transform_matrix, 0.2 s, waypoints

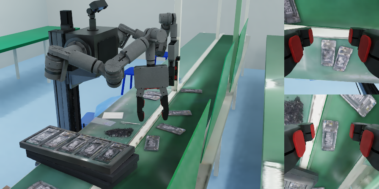R 447 -199 114, 6 1 -100, 94 35 6, 106. L 387 442 120, 2 1 -100, 3 -100 -1, 106. Camera 943 -1739 836, -32 88 -34, 94 34 0
right matrix: -0.347 0.936 0.060 0.447 0.938 0.347 0.005 -0.199 -0.016 0.058 -0.998 0.114; gripper: 0.106
left matrix: 0.999 0.030 0.016 0.387 0.030 -0.999 0.012 0.442 0.016 -0.012 -1.000 0.120; gripper: 0.106

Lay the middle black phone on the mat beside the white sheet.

right matrix: 0.021 0.994 0.103 0.461 1.000 -0.021 -0.008 -0.179 -0.006 0.103 -0.995 0.112
left matrix: 0.999 0.031 0.016 0.388 0.030 -0.999 0.011 0.442 0.016 -0.011 -1.000 0.121
